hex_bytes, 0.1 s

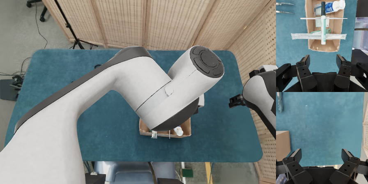R 429 590 174, 0 100 -1, 100 0 -7, 85. L 68 540 152, -16 99 2, -7 1 -100, 57. Camera 852, 0 93 37, 100 0 0

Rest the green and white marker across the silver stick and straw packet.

80080080080080080001480B80580580A7FD803000
